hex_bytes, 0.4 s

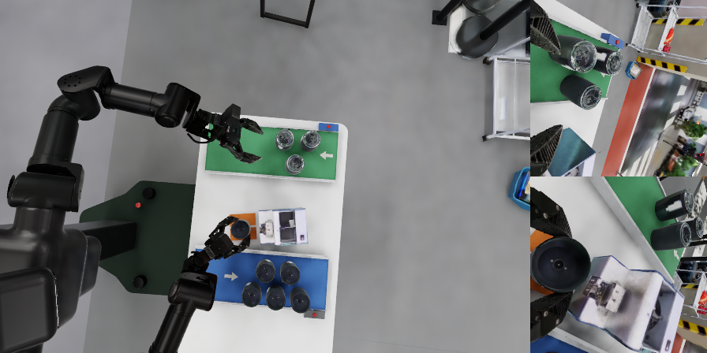R -87 1198 -96, 58 71 41, 58 0 -81, 69. L -4 1100 186, 83 51 -23, -5 -35 -94, 94. Camera 1283, -1 100 8, 100 1 0

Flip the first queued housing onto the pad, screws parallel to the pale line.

771802892800800800A1181A6A38AE95179AA8600E
